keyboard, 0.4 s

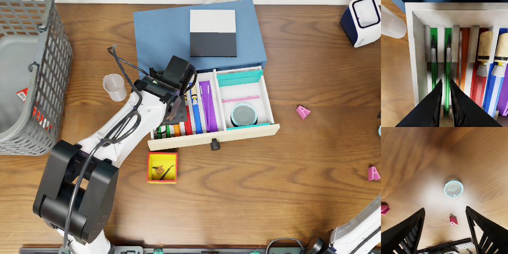R 524 817 305, -3 100 -4, 87 1 -50, 69. L -63 817 323, -4 97 25, 99 1 14, 15. Camera 898, 0 94 33, 100 0 0

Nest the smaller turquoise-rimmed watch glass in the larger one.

R> d8 f2 s5 e1 x1 L> x1
